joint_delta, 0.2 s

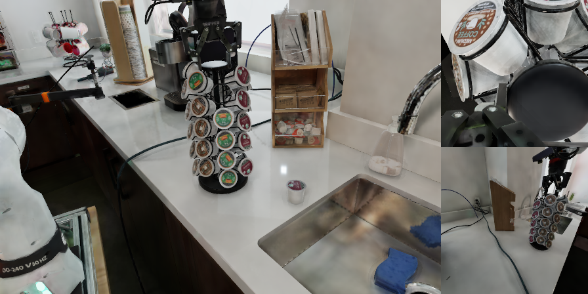R joints -4 -15 14 -119 3 105 111, 476 97 330, 1 0 -100, 97 -23 1, 68. Camera 193 -558 508, 34 80 -49, 90 -43 -8

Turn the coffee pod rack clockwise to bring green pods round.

R500502501504500491501513
